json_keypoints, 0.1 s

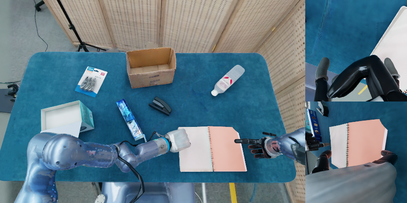R 338 -403 71, 21 71 -67, 6 -69 -72, 105, tips 10 68 137, 5 159 139, -8 82 87, -26 81 81, -40 82 67. L 315 -111 48, -34 7 -94, 33 -92 -19, 98, tips 20 74 130, 31 161 133, 33 87 88, 41 86 64, 54 82 51. Camera 216 -19 821, 38 1 -93, 2 -100 0
{"right": {"points": [313.4, -488.1, 151.8, 334.6, -359.3, 116.1, 342.2, -446.1, 26.4], "thumb": [9.8, 68.4, 136.9], "index": [5.1, 158.8, 139.4], "middle": [-8.4, 82.5, 87.0], "ring": [-25.8, 81.2, 81.4], "little": [-40.4, 82.2, 66.6]}, "left": {"points": [356.2, -120.1, 160.4, 334.3, -165.8, 36.7, 295.2, -57.2, 59.4], "thumb": [19.8, 73.6, 130.2], "index": [31.0, 161.0, 133.3], "middle": [33.4, 86.7, 87.7], "ring": [40.6, 85.7, 63.7], "little": [53.9, 82.4, 51.5]}}

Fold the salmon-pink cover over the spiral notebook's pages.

{"right": {"points": [306.1, -493.9, 149.7, 332.3, -365.9, 114.6, 334.5, -452.2, 24.2]}, "left": {"points": [351.3, -123.9, 158.4, 329.3, -170.6, 33.8, 290.2, -56.7, 58.7], "thumb": [19.8, 74.0, 130.0], "index": [31.2, 160.2, 133.5]}}
